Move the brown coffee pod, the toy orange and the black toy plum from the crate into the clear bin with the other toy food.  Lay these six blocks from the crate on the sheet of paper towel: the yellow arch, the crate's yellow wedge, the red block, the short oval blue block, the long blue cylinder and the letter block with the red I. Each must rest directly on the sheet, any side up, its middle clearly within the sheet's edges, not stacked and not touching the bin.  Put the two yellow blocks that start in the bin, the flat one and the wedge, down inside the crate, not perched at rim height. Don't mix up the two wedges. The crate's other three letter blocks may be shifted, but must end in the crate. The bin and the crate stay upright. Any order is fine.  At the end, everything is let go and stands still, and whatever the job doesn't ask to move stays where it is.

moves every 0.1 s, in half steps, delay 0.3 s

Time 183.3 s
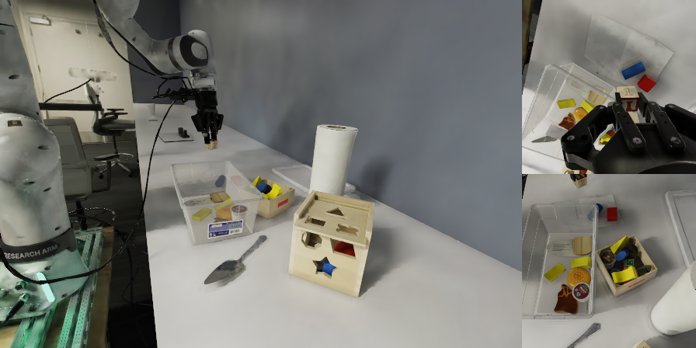C519 R456553473514598486554505584030e392452382

R476558492500492492490
R482564496500492490490
R484578498500490490490
R486564498500492494490
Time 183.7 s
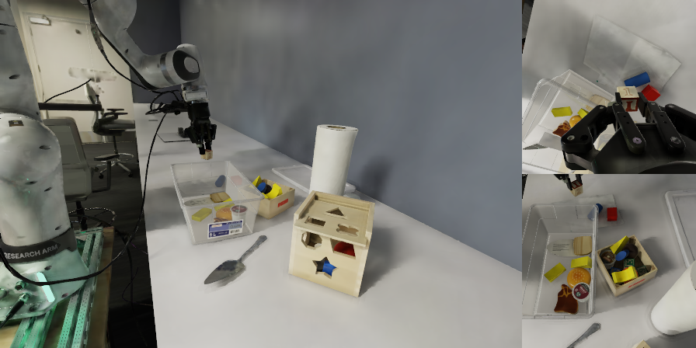C519 R451563473519597487550502587030e391452383

R490564500
R496556502
R498554502
R498550502
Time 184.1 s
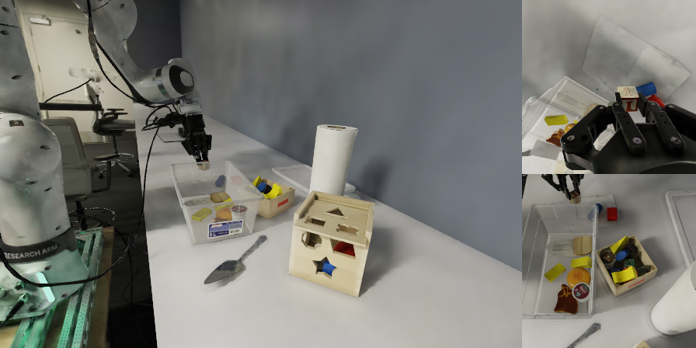C519 R449573473524596488546500589030e392452384

R500542502
R502534502
R504526502
R506522500
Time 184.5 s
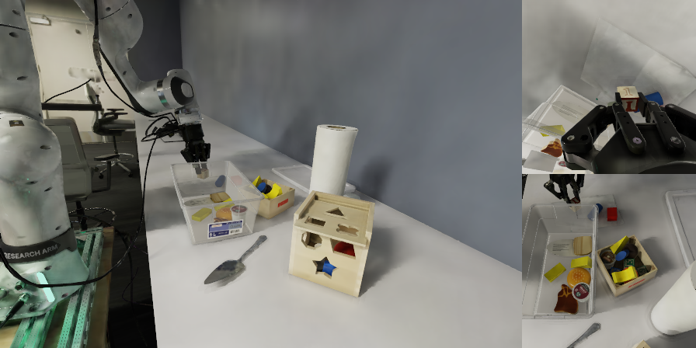C519 R448581473524596488546500589030e395453387

R506520500
R506520498
R508520498
R508516498
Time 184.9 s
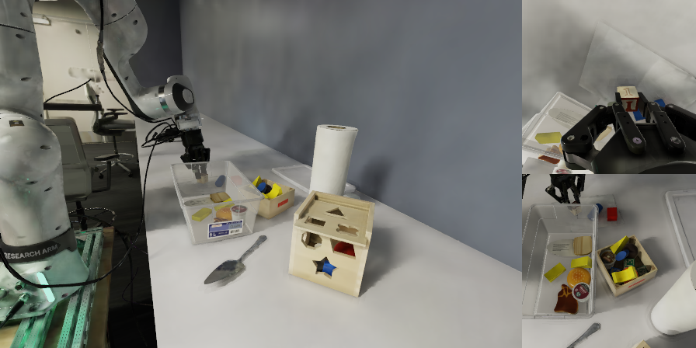C519 R447585473524596488545500589030e397454390

R508510498
R510506498
R510502498
R510500498
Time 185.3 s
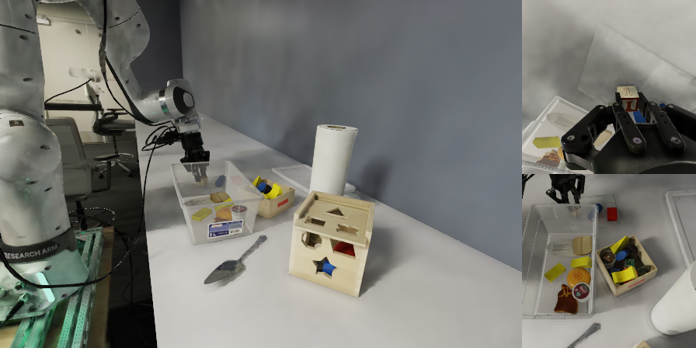C519 R447588473524596488545500589030e398455391

R510500498
R508500498
R504500500
hold
